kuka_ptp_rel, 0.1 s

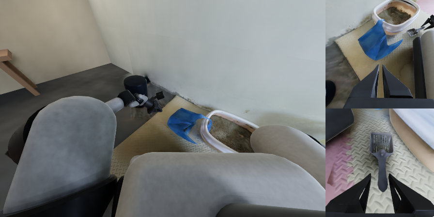R joints 14 67 -68 -44 56 -73 -20, 117 -423 39, 64 41 -65, 55 -84 1, 44. L joints -19 56 -30 -125 18 33 -50, 480 68 301, 13 -69 -71, -98 -18 0, 9. Torso joints 26. Base. Camera 64 59 753, 69 -1 -72, 0 -100 1

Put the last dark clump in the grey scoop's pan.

R: PTP_REL {A1 -1.44, A2 2.71, A3 -3.23, A4 -2.91, A5 -1.05, A6 -0.60, A7 2.89}
R: GRIP(45.0)
L: GRIP(8.1)
